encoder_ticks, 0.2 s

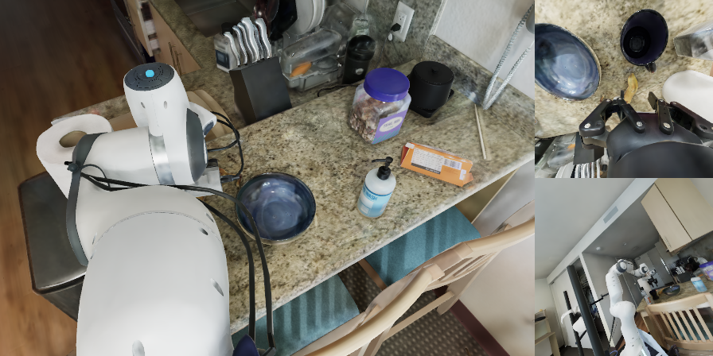R joints 11 5 5 -110 -2 124 4, 597 160 122, 13 1 -99, -19 98 -1, 56. Camera 127 -25 788, 61 2 -79, 3 -100 0
2171,2110,2099,791,2030,3460,2092,56

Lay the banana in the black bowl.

2174,2182,2095,849,2013,3489,2171,56
